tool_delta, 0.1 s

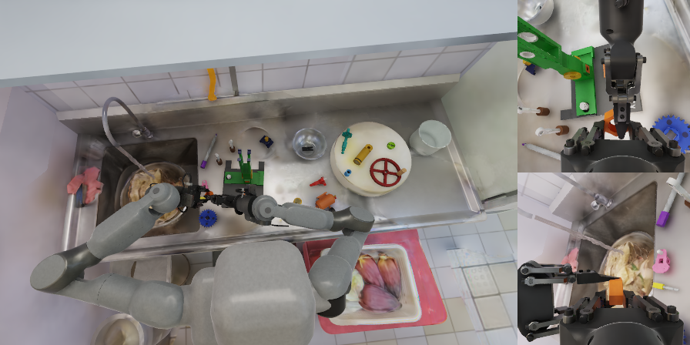R -234 1096 285, -81 51 28, 57 79 21, 24. L -230 1089 288, 35 90 28, -13 34 -93, 34. Camera 1285, -1 94 34, 100 2 0

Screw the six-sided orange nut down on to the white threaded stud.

R493501486500500500499 L500500500500500500466
